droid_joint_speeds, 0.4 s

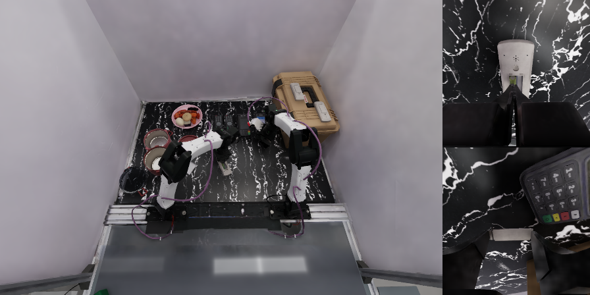R joints 9 118 89 -53 -10 -51, 395 -240 32, 10 17 -98, 88 -48 0, 61. L joints -47 116 91 -60 -12 -67, 267 26 49, 20 8 -98, 37 -93 0, 0. Camera -179 32 952, 50 0 -86, -1 -100 0

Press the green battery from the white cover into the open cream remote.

[0.00, 0.00, 0.00, 0.00, 0.00, 0.00, 0.40, 0.00, 0.03, -0.08, 0.10, 0.00, 0.00, 1.00]
